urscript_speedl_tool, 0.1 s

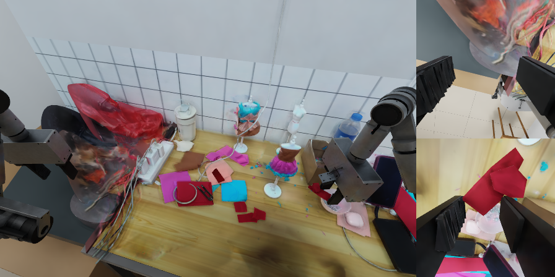R 365 521 316, 5 100 1, -3 -1 100, 40. L -438 478 354, 0 100 8, 100 0 1, 72. Base. Camera 648, 0 69 73, 100 -1 0

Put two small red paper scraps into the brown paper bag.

speedl(in_tool([-0.043, 0.224, -0.033, -0.13, 0.12, 0.96]), a=5) # right
rq_move(123) # right
speedl(in_tool([0.003, 0.003, 0.000, 0.00, 0.00, 0.00]), a=5) # left
rq_move(0) # left
set_base([0.000, 0.000, 0.00])
